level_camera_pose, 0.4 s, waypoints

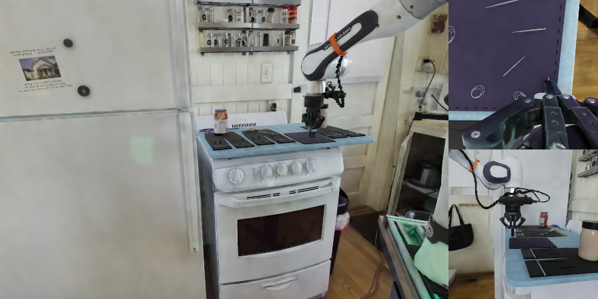R 361 229 949, 2 100 -1, 19 -1 -98, 1. Camera 311, -1 28 96, 100 4 0
R590557487502600499519499402001

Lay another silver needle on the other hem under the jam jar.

R590551486500600500519500402000
